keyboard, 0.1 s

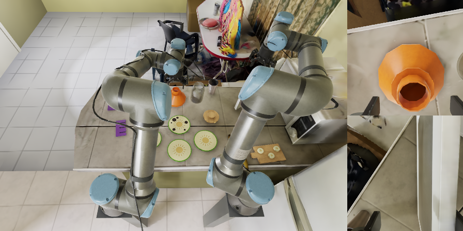R 496 746 842, 0 100 0, 60 0 -80, 88. L 27 883 832, 0 100 0, 99 0 -15, 87. Camera 997, 1 82 57, 100 -1 0

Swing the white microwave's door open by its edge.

R> a1 w4 e1
